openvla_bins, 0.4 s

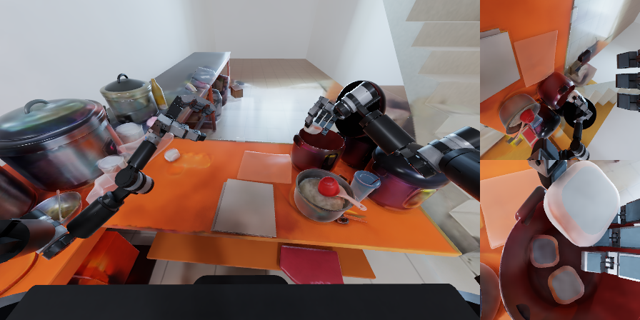R 383 -180 881, -51 73 46, -78 -18 -59, 41, tips -105 -54 138, -125 -131 132, -89 -137 131, -56 -142 123. L -136 -116 612, 79 49 37, 2 -62 78, 114, tips -111 43 144, -160 173 129, -136 196 129, -107 213 120. Base. Camera 686, 0 -75 -66

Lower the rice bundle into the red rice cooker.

130 168 163 128 128 127 87 128 128 128 128 128 128 128 128 128 128 128 128 128 128 128 128 128 128 254 128 128 128 128 128 128 128 128 128 128 128 128 128 128 128
